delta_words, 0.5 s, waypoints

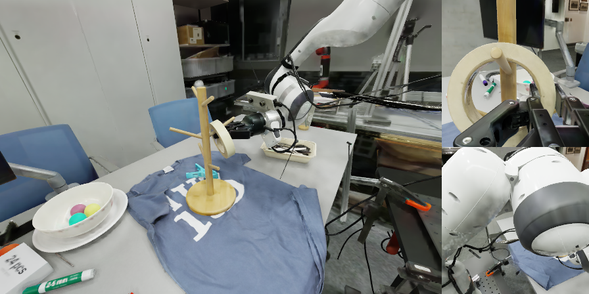R -24 211 514, -91 1 -42, -42 1 91, 21. Camera 414, -2 45 89, 100 5 0

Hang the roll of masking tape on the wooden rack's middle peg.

R left 2 down 3 away 1 cw 1 close 21
